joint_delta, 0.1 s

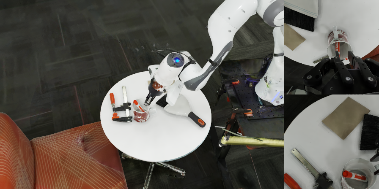R joints 8 28 -4 -118 -28 161 60, 656 37 149, 29 -17 -94, 51 86 0, 31. Camera 758 829 1173, -6 -63 -77, -99 10 -1

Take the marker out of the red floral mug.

R492538496525501515493501
